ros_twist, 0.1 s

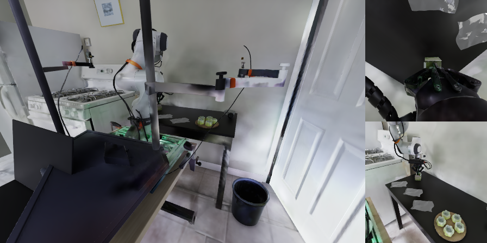R 574 270 70, -2 0 -100, -68 74 1, 0. Camera -618 -512 446, 85 37 -38, 40 -92 0

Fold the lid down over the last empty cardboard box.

twist: {linear: {x: -0.001, y: -0.001, z: -0.028}, angular: {x: 0.00, y: 0.00, z: 0.00}}
gripper: {position: 0.000}
